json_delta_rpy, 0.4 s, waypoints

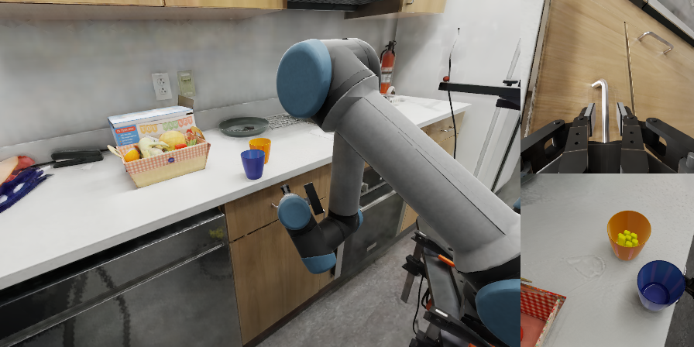R 553 -105 93, 50 -72 -48, -55 17 -82, 26. Camera 148 513 583, 58 -67 -45, -77 -63 -5

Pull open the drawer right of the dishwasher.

{"arm": {"position": {"x": 5.9, "y": -5.9, "z": -3.5}, "rotation": {"roll": -0.2, "pitch": 0.1, "yaw": 0.0}, "grip": 0.15}}
